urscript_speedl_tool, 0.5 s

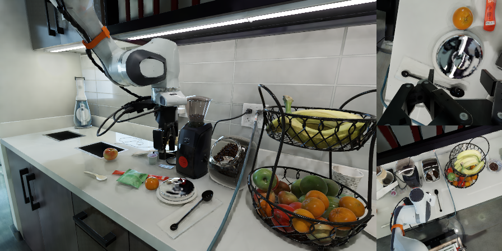R -64 229 580, 3 100 4, 31 -5 95, 72. Camera 402, 1 22 98, 100 -3 0

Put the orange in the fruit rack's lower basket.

speedl(in_tool([0.079, 0.028, 0.078, 0.05, 0.02, -0.10]), a=5)
rq_move(47)
